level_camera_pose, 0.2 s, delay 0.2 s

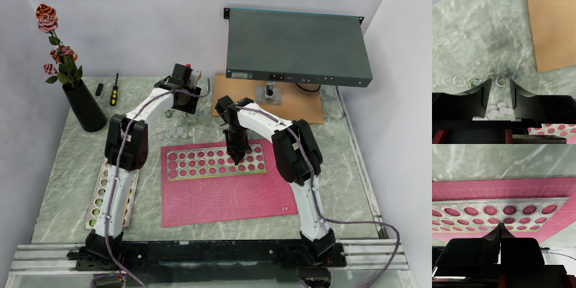R 88 932 499, 1 100 -1, 100 -1 9, 0. L -98 920 723, 20 81 56, 94 -1 -33, 45. Camera 949, 1 85 52, 100 -1 0
R522733375501600499600499509000 L475730431520581556594499467045

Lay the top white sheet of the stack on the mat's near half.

R522734374501600498600499509000 L475723433521577560595500468045
